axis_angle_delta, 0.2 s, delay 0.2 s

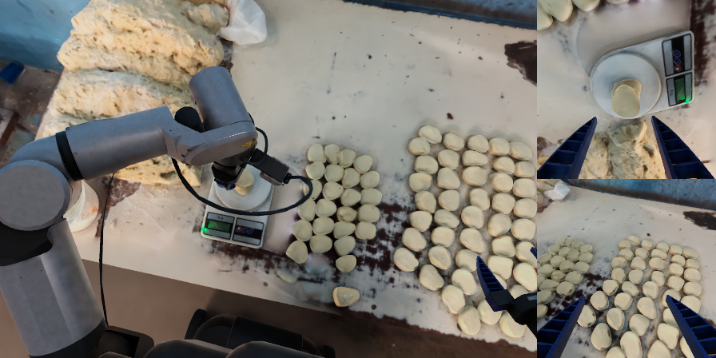R 341 -408 212, 76 32 -57, 39 -92 0, 102. L 414 142 144, 0 0 -100, -98 17 0, 69. Camera 191 19 892, 28 7 -96, 24 -97 0

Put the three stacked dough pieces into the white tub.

left position: -0.2 -0.2 -3.5; rotation: -0.98 -0.14 0.11 0.4
